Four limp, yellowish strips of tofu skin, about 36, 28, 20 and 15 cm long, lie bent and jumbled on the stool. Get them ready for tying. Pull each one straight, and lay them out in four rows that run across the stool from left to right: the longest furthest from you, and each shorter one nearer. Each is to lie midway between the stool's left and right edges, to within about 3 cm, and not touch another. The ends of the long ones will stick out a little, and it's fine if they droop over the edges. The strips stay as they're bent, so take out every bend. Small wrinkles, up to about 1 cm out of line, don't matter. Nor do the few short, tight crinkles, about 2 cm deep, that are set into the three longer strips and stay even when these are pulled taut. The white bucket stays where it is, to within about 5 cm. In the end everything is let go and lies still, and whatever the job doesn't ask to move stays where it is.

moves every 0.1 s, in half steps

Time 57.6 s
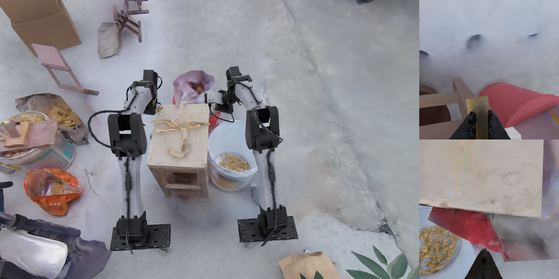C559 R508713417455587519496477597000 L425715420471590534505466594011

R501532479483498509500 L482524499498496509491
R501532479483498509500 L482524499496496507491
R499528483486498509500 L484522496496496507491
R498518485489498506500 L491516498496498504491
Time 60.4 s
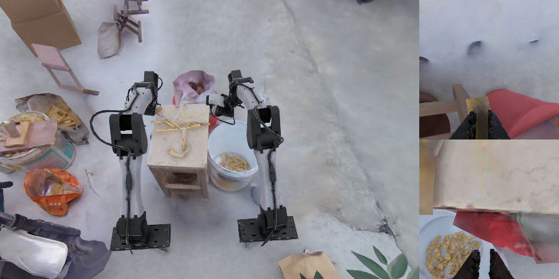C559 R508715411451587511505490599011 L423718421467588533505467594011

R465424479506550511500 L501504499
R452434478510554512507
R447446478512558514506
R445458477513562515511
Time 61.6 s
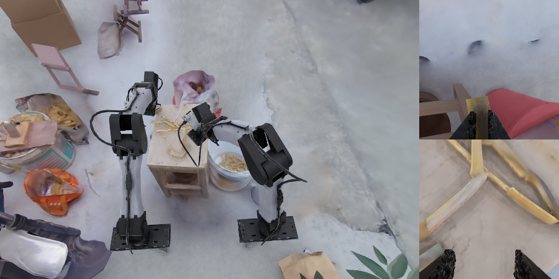C559 R482711380463583542570495572046 L423718421467589533505467594011

R458454483528572523500
R476452502526558519500
R483456503526558519500
R487456505528558520500
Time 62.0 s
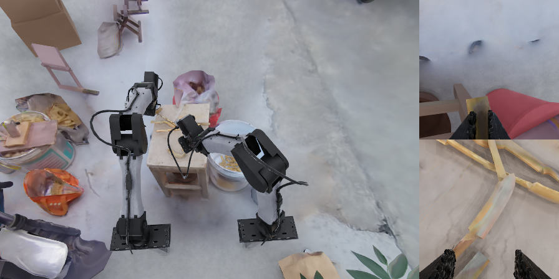C559 R476711374471580553584494554046 L423718421467589532505467594011

R492460506526552519500
R489468498525548517500
R493472505525548517500
R497478506523548516500
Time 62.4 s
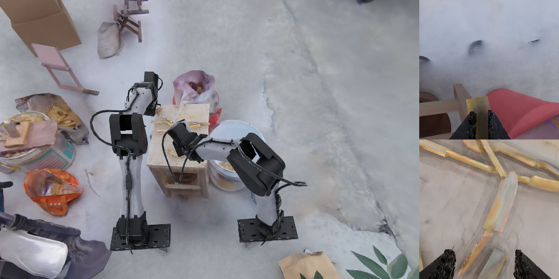C559 R472709371478576561592495539046 L423718421467589532505467594011

R499484507520540513500
R502492510519538512500
R503498511517538511500
R499500510519538509500
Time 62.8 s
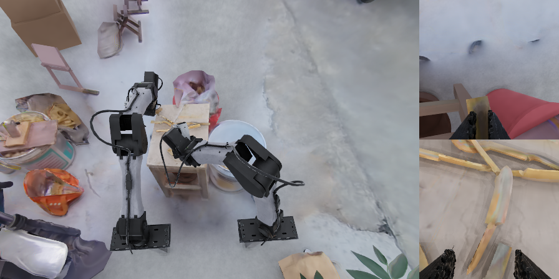C559 R472710370484574566596496528046 L423718421467589532505467594011

R496496510519532509500
R496490513519530509500
R499488513519530509500
R501486514517524508500
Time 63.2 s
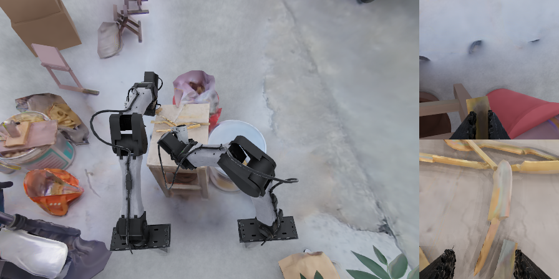C559 R471711369489572569598497518046 L423718421467589532505467594011

R502488513514518505500
R505486513513516504500
R505488513513514504500
R505488513511512502500
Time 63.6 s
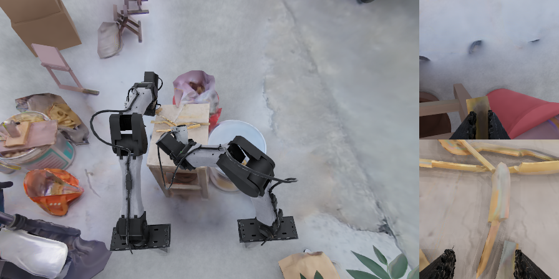C559 R470711369491570570599498515046 L423718421467589532505467594011

R505490513511510502500
R502492510510508501500
R500492508509506502500
R497492506507504504500
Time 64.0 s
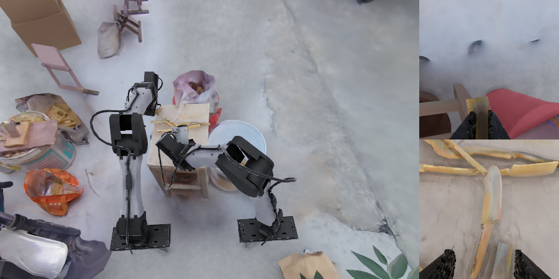C559 R471711370494568573599497511046 L423718421467589532505467594011

R496492507504502504500
R496494504
hold
hold
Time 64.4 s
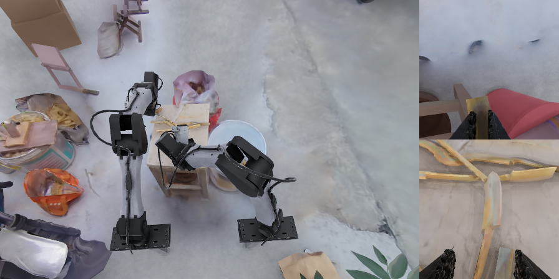C559 R471710371494567574600498510046 L423718421467589532505467594011

hold
R499506501
R499510504
R500520508
R500528511
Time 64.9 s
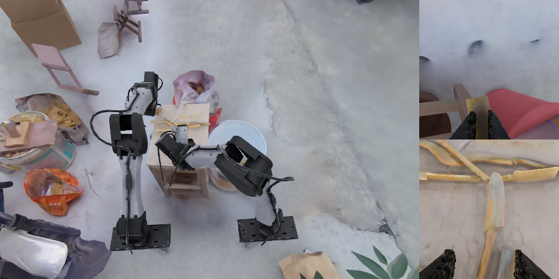C559 R471710371494566574600499510046 L423718421467589532505467594011

R501530514
R502530515
R502522513499498499492
R502516513500498500492
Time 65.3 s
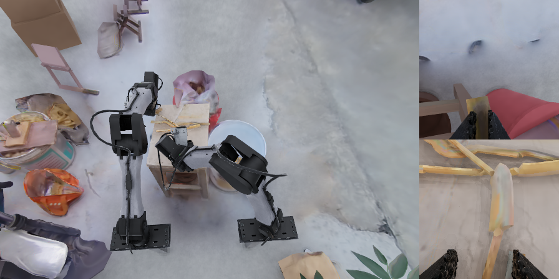C559 R469715372493566575600499510040 L423718421467589532505467594011

R503508511500498500485
R506506508499498499489
R509508508497498497494
R510508507
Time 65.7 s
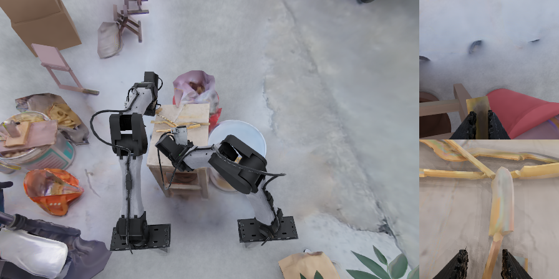C559 R469715373493566575600500509028 L423718421467589532505467594011

R507508504
R503508500
R498508496497496497489
R498506496497496500489
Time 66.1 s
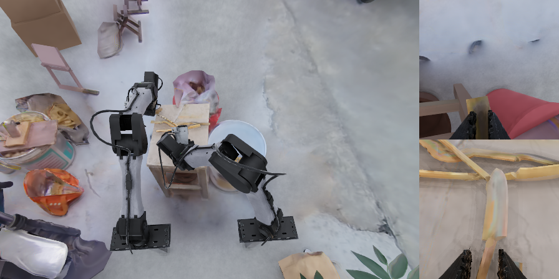C559 R470715374494566575600498510020 L423718421467589532505467594011

R498504496497498500494
R500502497
R500502497
hold
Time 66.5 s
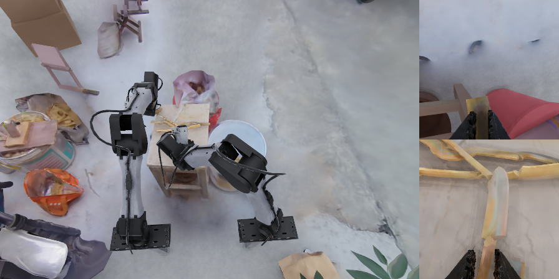C559 R470715374493566574599499511017 L423718421467589532505467594011

R503502497500500500491
R503502497500500500491
hold
hold
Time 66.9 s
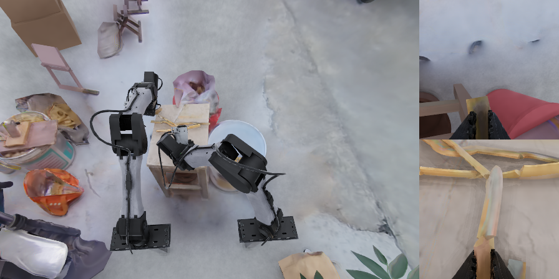C559 R470715374492567574599499511011 L423718421467589532505467594011

hold
hold
R503500500501500499490
R503500500500500497490
R503500500500502497490
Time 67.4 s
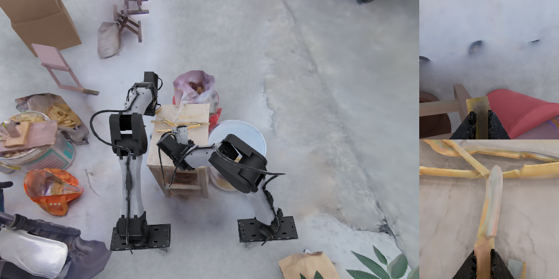C559 R470716374492567574599499511011 L423718421467589532505467594011

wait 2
R504494498499500499490 L501492499
R504486498 L501484499
R511466494494492497490 L501460499504502501491
R517446491489486498490 L500438497506502500491
R528426482483476495490 L500414497510504501491
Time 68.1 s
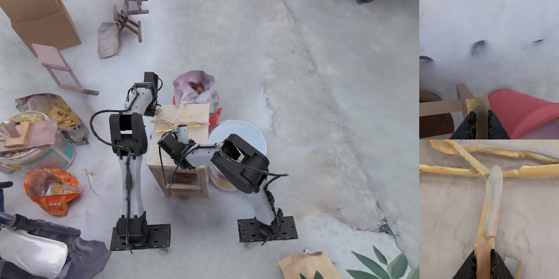C559 R471715373492568573599498513011 L423719420467589531505469595011

R534412477477468495490 L501388499514506499491
R536420473476462494490 L502374504520508499491
R536442467471458490490 L500368506521508501491
R528466466475464488490 L500388506520508502491
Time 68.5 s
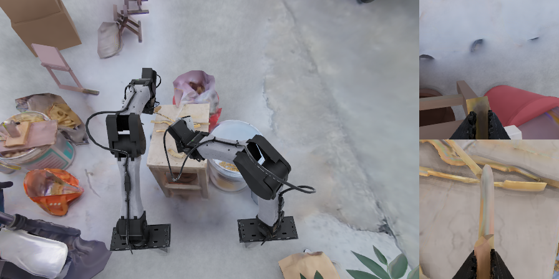C559 R477703372483576563596498528011 L424711418469589533506467594011

R519478468480470489490 L499412504517506502491
R507478474486478495490 L496432504513504501491
R501472484493486499490 L498436509513504501491
R498466490497492503490 L496432510516504501491
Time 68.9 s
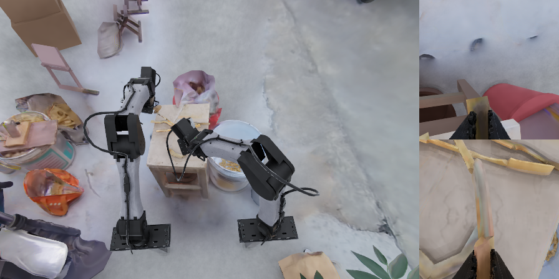C559 R479705369483582555593495537011 L424709417469589533507468594011

R496462496500496506490 L495432512517504502491
R494460497502496507490 L495432512517502502491
R493458502503496508490 L494428516517502502491
R492460503503498508490 L494430519518502501491
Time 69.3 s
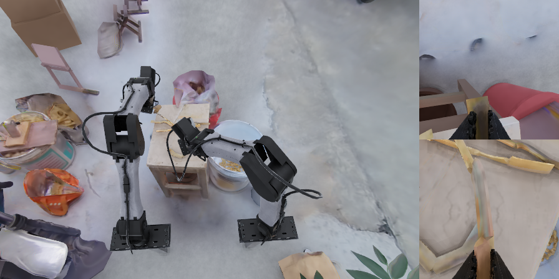C559 R479703368481582554592496538011 L424707417469589534508467594011

R493472505503498506490 L495444517516502501491
R494486503 L495466514510500501491
L499488510
L502500507
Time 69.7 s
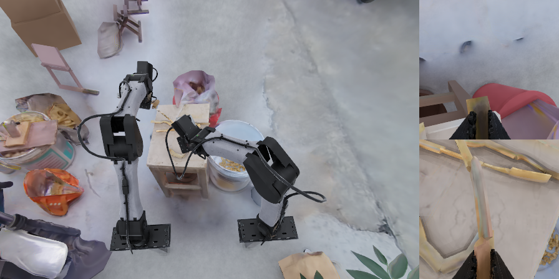C559 R478700368479581555592497539011 L423700418469587539509462592011

L502504504
L502508504
L501510501
L500512500
